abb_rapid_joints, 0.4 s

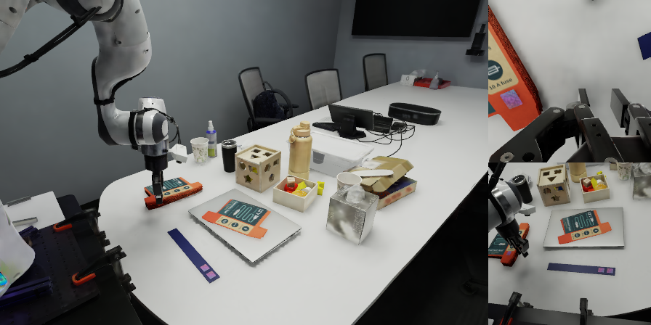R joints -5 40 22 -130 -42 154 -101, 428 179 84, -10 -7 -99, -44 -89 11, 29. Camera 123 -661 629, 57 69 -44, 77 -64 -2
MoveAbsJ [-5.3,39.8,21.9,-129.8,-42.4,154.2,-101.2], vmax, fine, tool0;
g_MoveTo 29.2;

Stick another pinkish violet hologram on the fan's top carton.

MoveAbsJ [-13.7,31.3,11.9,-142.9,-36.9,169.2,-84.2], vmax, fine, tool0;
g_MoveTo 27.9;
